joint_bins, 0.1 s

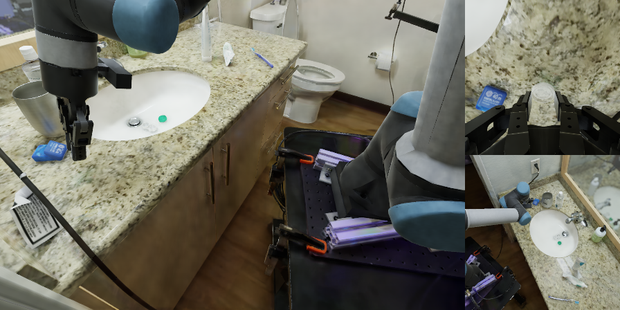R joints -193 -70 107 -136 -71 120, 622 82 67, 20 30 -93, -75 66 5, 29. Camera 297 349 372, 7 -69 -72, -99 -13 4

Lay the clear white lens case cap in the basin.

124 127 130 126 127 139 44
